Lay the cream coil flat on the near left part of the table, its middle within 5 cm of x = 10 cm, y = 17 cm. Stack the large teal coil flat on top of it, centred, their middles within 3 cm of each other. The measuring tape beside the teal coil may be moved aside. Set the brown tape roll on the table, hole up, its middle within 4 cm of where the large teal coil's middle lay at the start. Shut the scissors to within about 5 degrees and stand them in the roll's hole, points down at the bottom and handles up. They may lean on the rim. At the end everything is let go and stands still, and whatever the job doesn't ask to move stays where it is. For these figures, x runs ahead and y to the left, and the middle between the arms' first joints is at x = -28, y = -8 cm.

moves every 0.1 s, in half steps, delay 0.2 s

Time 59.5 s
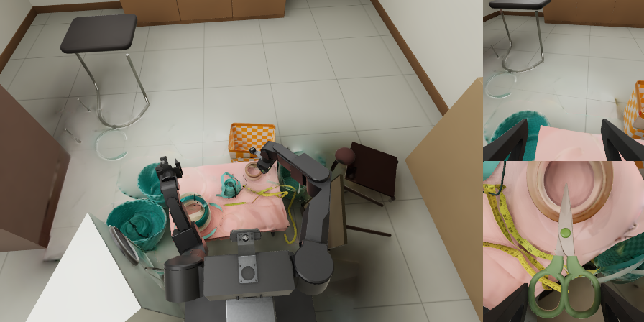C556 R526811444499600498558502581061e571733388 L407767431477529593597500524063e433807330

R498492504
R498498500
hold
hold
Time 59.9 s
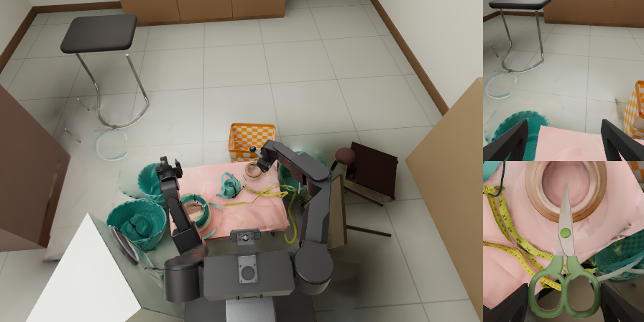C556 R526810444499600498558502581061e570732388 L407767431477529593597500524063e433807330

hold
R498518502
R494540506502500502490
R492558503
R498568498
R500566494
R504540496
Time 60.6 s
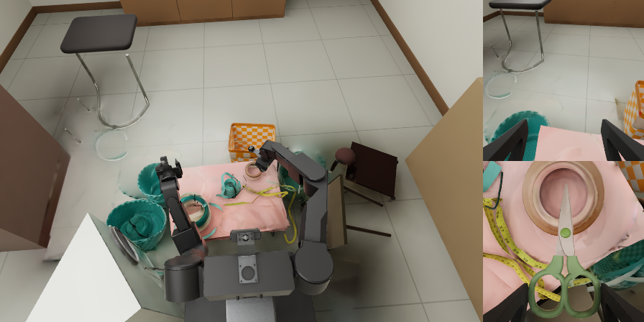C556 R523815446497600500557501582061e566734389 L407767431477529593597500524063e433807330

R502530500
R498530504
R494534502
R494534496
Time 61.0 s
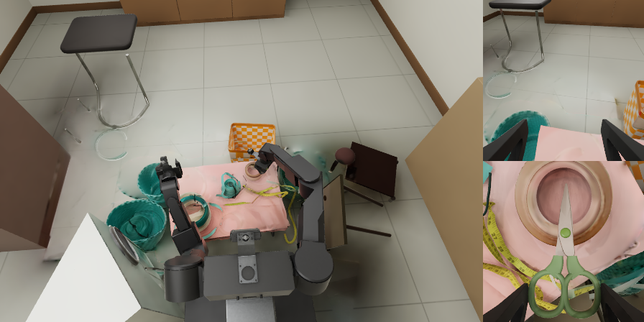C556 R522820448497600500558501581061e561738389 L407767431477529593597500524063e433807330

R504528494
R504526496
R500526498
R494530496
